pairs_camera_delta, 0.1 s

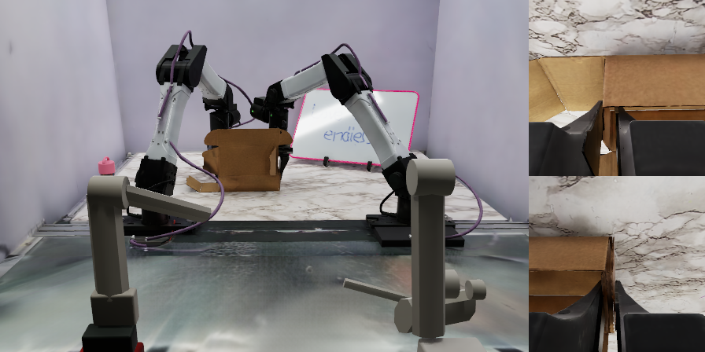R 41 -7 1478, -2 89 46, 100 0 4, 8. L -134 4 1470, 1 96 28, 100 -1 2, 11. Camera 461, 0 -96 -29

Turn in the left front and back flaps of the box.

R: position x=-2 y=+5 z=+1 rotation rx=+0.3 ry=+0.4 rz=+0.0 grip=-8 | L: position x=-1 y=+0 z=+0 rotation rx=+0.0 ry=-0.1 rz=+0.3 grip=+1
